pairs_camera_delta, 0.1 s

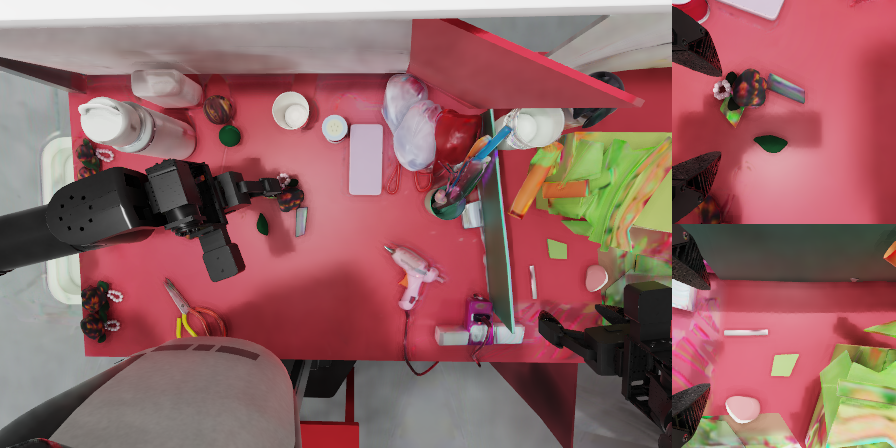R 428 155 726, 3 -24 97, 99 -12 -6, 91. L -153 -49 769, 24 -3 97, -92 32 23, 77. Camera 848, -4 10 -99

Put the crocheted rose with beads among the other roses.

R: position x=+1 y=-4 z=-24 rotation rx=+0.2 ry=+0.2 rz=-0.1 grip=+1 | L: position x=+23 y=-3 z=+0 rotation rx=-0.3 ry=+0.1 rz=-0.1 grip=-1
